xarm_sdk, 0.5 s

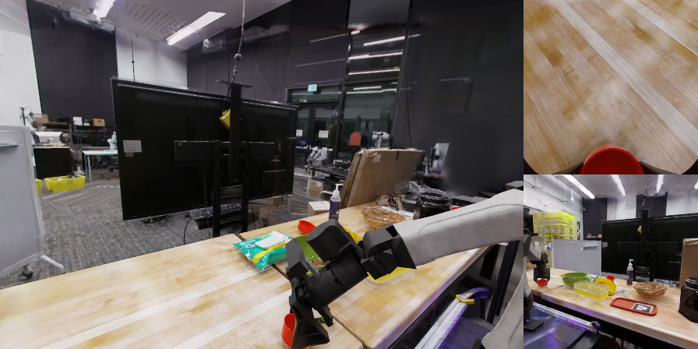R 317 181 27, 53 49 -70, 66 -75 -2, 59. Camera 121 506 422, 68 -71 -18, -71 -70 4
arm.set_servo_cartesian([316.9, 180.9, 27.4, -178.5, -45.9, 40.5])
arm.set_gripper_position(675)

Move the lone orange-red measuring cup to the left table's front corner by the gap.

arm.set_servo_cartesian([322.6, 182.2, 28.2, -179.3, -48.8, 42.0])
arm.set_gripper_position(202)
